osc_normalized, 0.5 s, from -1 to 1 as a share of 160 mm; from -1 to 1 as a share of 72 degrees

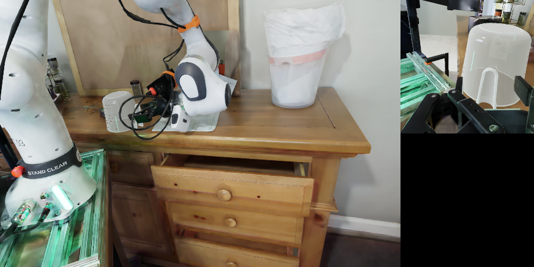R 229 208 67, -73 64 -22, 64 76 10, 70. Camera 220 -605 356, 24 86 -46, 94 -32 -11

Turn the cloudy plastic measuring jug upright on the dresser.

[0.001, 0.003, 0.002, 0.000, 0.000, 0.000, -0.62]
